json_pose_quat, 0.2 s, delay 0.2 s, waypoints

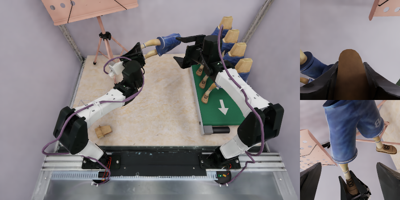R 467 -97 338, 83 47 -29, -35 5 -93, 92. L 446 94 362, 98 20 6, -9 15 98, 35. Camera -117 19 860, 50 3 -87, 0 -100 -4
{"right": {"position": [0.467, -0.097, 0.338], "rotation": [0.544, -0.644, 0.480, -0.243], "gripper": 0.092}, "left": {"position": [0.446, 0.094, 0.362], "rotation": [0.505, 0.388, 0.564, 0.526], "gripper": 0.035}}

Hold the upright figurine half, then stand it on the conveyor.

{"right": {"position": [0.499, -0.082, 0.338], "rotation": [0.534, -0.654, 0.481, -0.236], "gripper": 0.093}, "left": {"position": [0.446, 0.093, 0.362], "rotation": [0.509, 0.387, 0.561, 0.526], "gripper": 0.000}}
